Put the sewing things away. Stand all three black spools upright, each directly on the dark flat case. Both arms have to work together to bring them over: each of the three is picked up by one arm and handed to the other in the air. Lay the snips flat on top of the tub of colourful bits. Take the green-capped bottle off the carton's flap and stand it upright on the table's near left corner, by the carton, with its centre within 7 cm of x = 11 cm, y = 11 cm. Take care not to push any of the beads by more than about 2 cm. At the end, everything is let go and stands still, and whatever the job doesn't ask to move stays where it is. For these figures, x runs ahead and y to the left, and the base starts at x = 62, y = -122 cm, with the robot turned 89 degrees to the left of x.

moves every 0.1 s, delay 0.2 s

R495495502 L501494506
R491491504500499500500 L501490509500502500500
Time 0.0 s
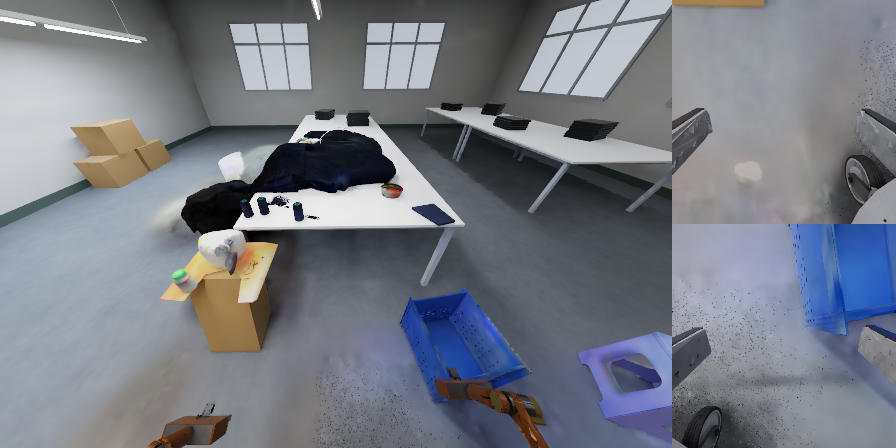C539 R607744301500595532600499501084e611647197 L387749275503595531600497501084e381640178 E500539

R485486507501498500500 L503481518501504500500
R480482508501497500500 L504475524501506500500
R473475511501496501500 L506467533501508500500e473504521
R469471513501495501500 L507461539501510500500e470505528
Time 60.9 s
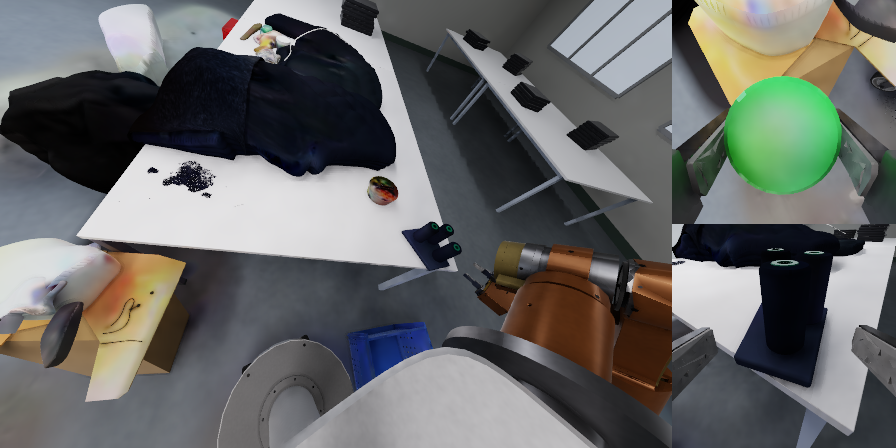C558 R686649299446529579582500557076e658603200 L315648224522590537586500449049e345609133 E471564

L512471526
L521484539
L526493549
L528497555
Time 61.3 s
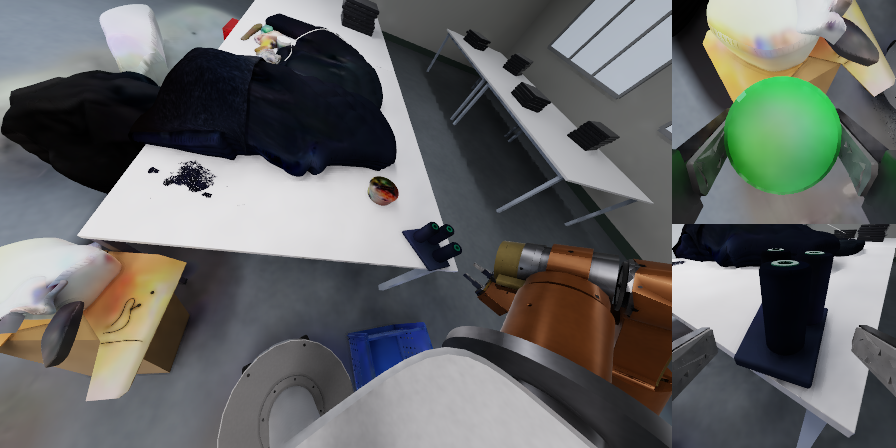C558 R686649299446529579582500557076e658603200 L319633231522591536586499449049e337603138 E471564

L529499556
L530498558
L530498558
L530498559
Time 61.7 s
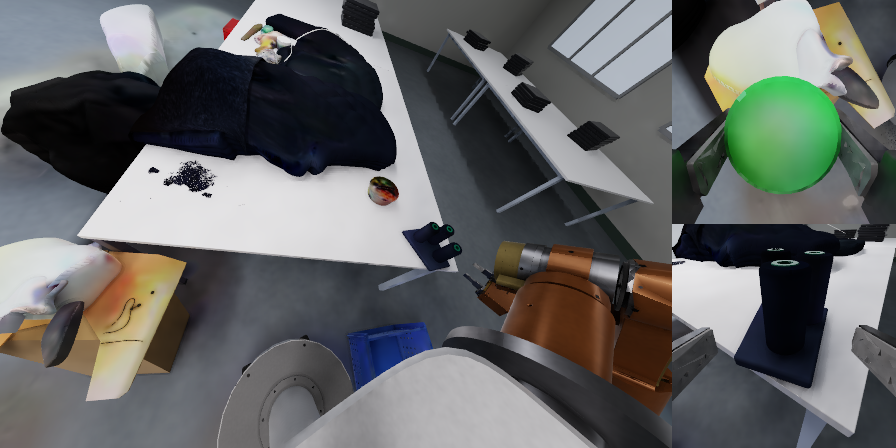C558 R686649299446529579582500557076e658603200 L332633253522591535586499449049e332604154 E471564

L530498559
L530497558
L531497559
L531497559
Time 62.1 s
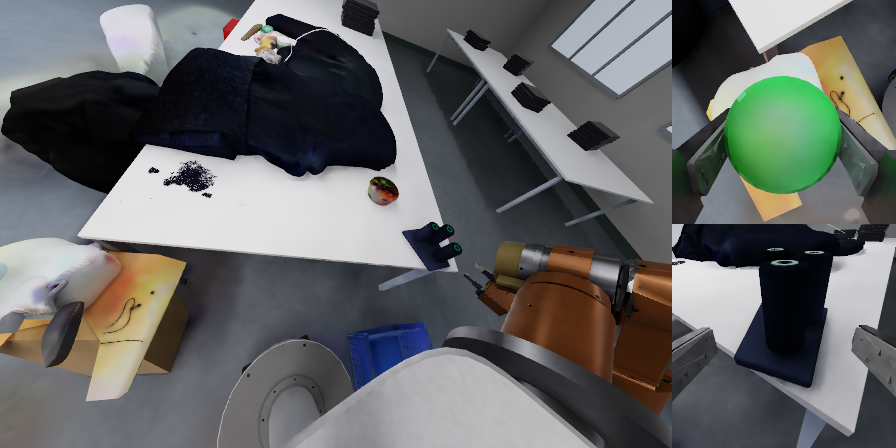C558 R686649299446529579582500557076e658603200 L345633277522591535586499448049e331607178 E471564

L531498559
L531498559
L532497558
L532497558
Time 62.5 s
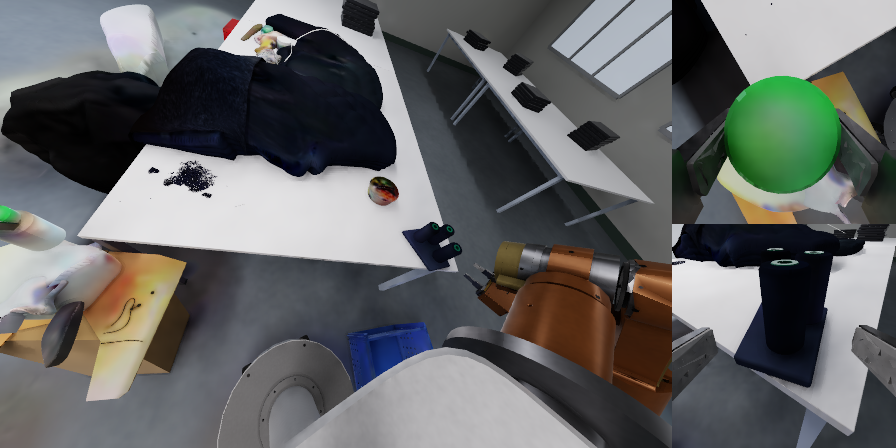C558 R686649299446529579582500557076e658603200 L357633302522591536586500448049e338609203 E471564

L532498558
L529503551
L525507545
L516516530
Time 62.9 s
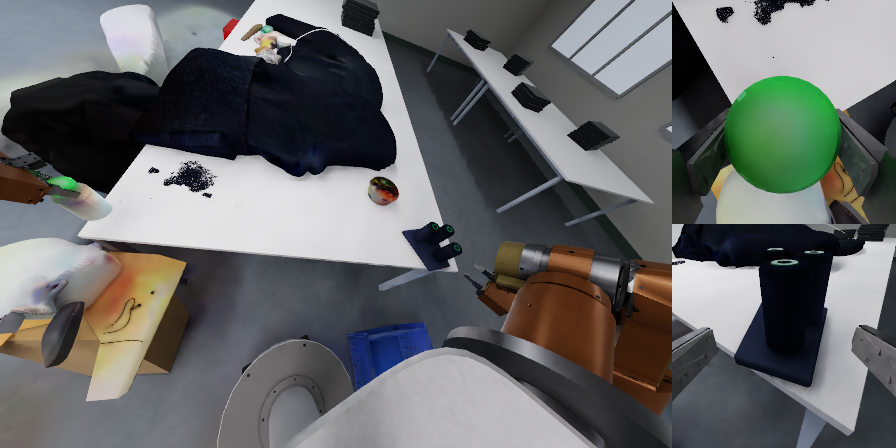C558 R686649299446529579582500557076e658603200 L370634325522591536586500448049e348608225 E471564

L510521518
L505520507
L502516501
L500509500
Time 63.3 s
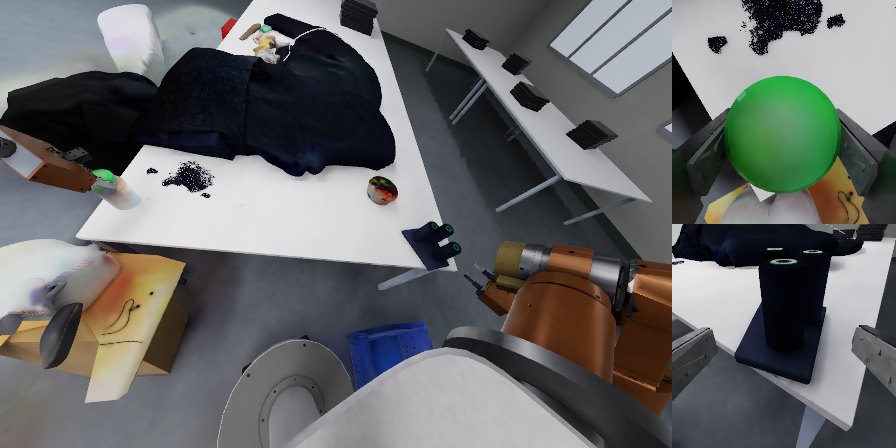C558 R686649299446529579582500557076e658603200 L377640337522591536586500448049e356609234 E471564

L499502500
hold
hold
L499508500
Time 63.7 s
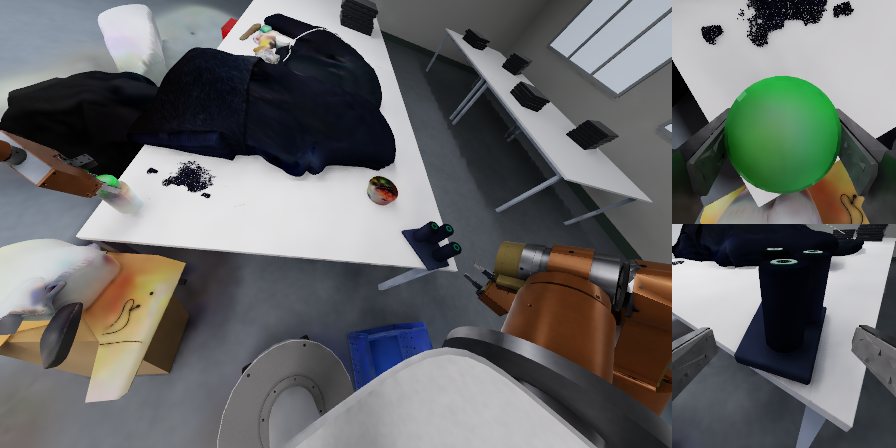C558 R686649299446529579582500557076e658603200 L377644336522591536586499449049e356610233 E471564

L499516500
L499517500
L499517500
L499514500
L499511499
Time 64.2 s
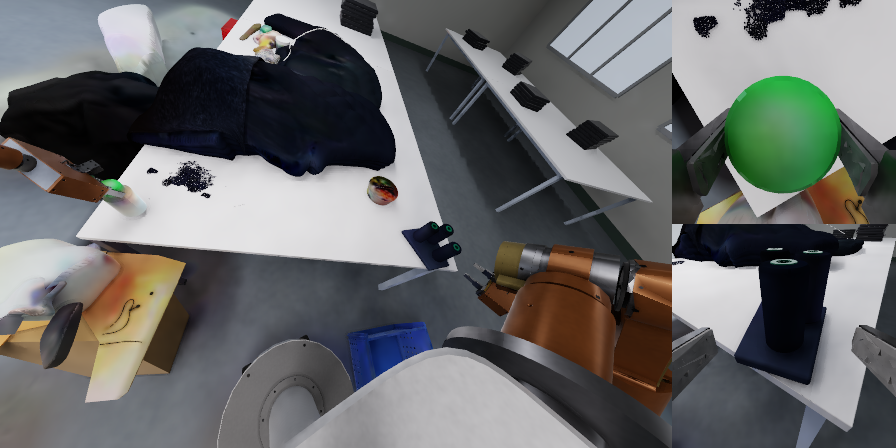C558 R686649299446529579582500557076e658603200 L376649336522591536586500449049e357612231 E471564

L500506499500500500518
L500502500500500500518
L500500500500500500506
hold
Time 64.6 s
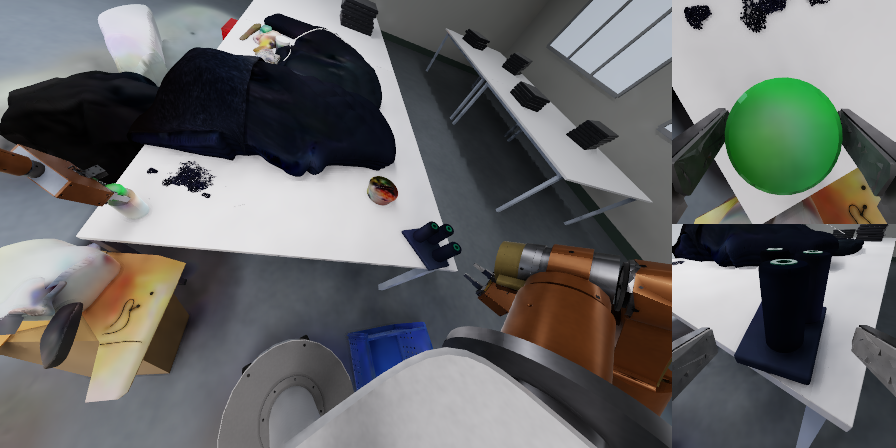C558 R686649299446529579582500557076e658603200 L376654336522591536586500449063e358613230 E471564

hold
hold
L498492497500500500510
L495483494500500500510
L493472489
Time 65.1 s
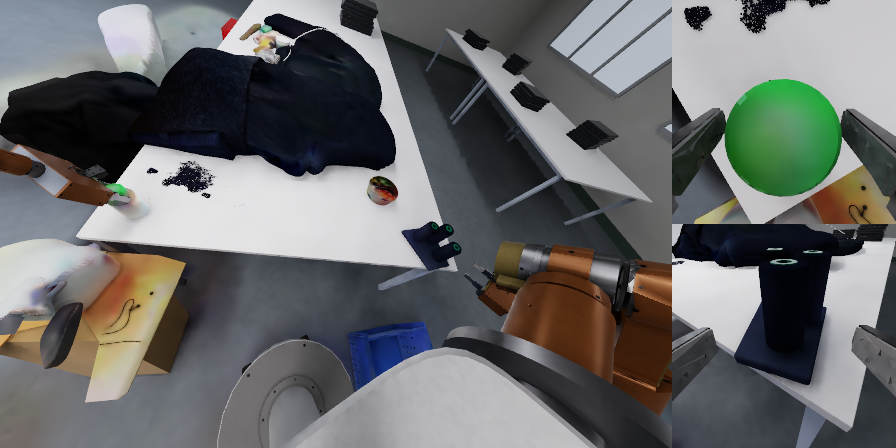C558 R686649299446529579582500557076e658603200 L377653336522591536586500448070e357613230 E471564

L491463485
L490462485
L490463486
L493472489
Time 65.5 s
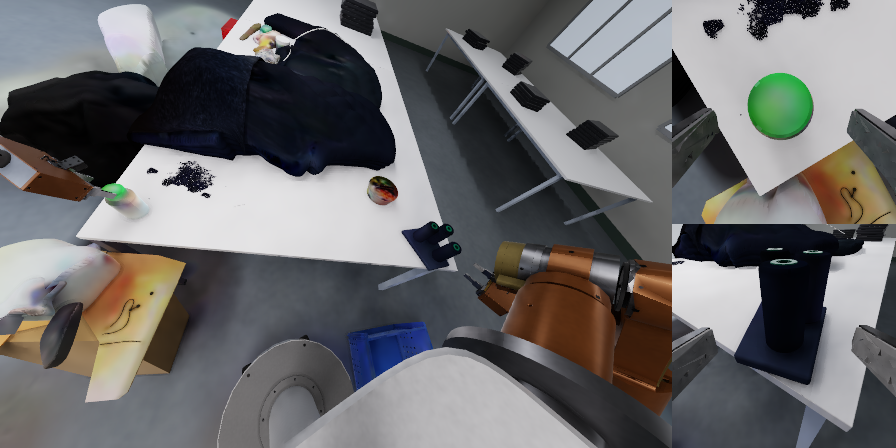C558 R686649299446529579582500557076e658603200 L374641332522591536585500448076e354611229 E471564

L494479492
L497490496
L499497499
hold
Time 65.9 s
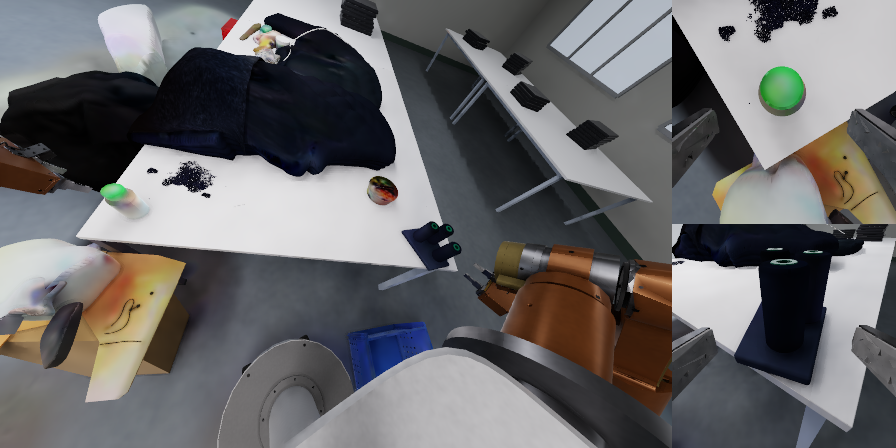C558 R686649299446529579582500557076e658603200 L371630328522590536585500448076e350608229 E471564

hold
hold
hold
hold
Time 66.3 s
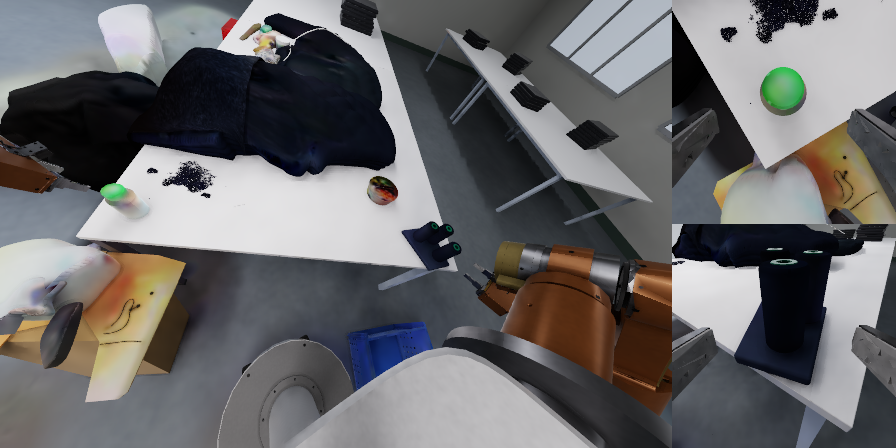C558 R686649299446529579582500557076e658603200 L371630328522590537586500448076e350607229 E471564

hold
hold
hold
hold
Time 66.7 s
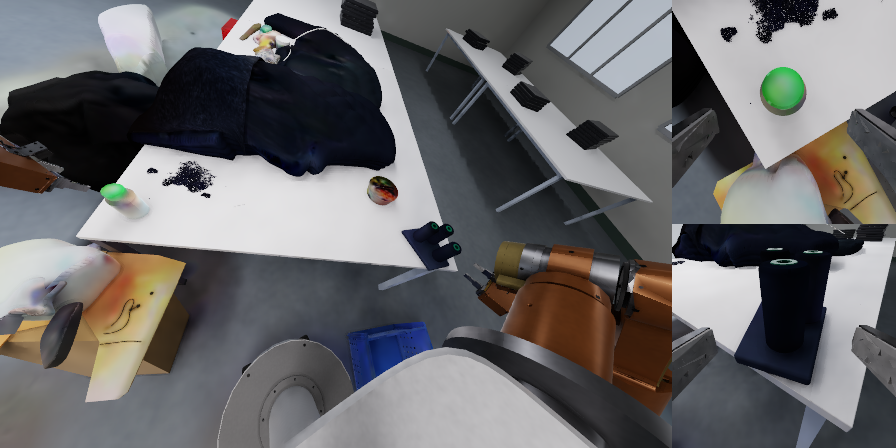C558 R686649299446529579582500557076e658603200 L371630328522590537586500448076e350607229 E471564

hold
hold
hold
hold
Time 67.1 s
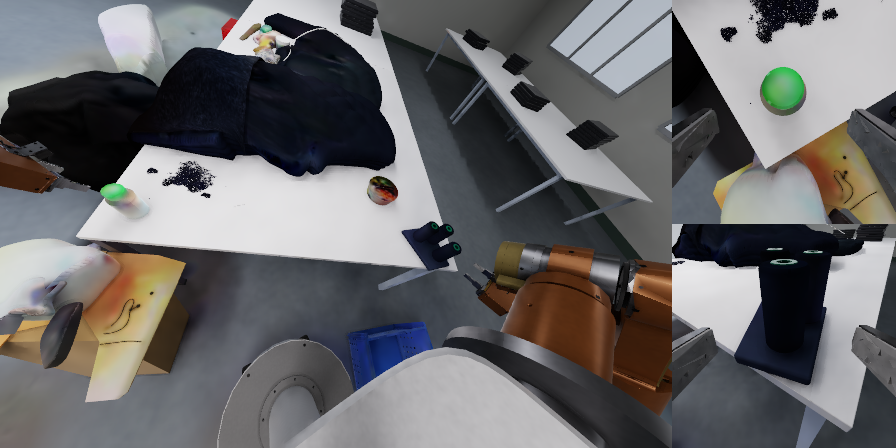C558 R686649299446529579582500557076e658603200 L371630328522590537586500448076e350607229 E471564

done
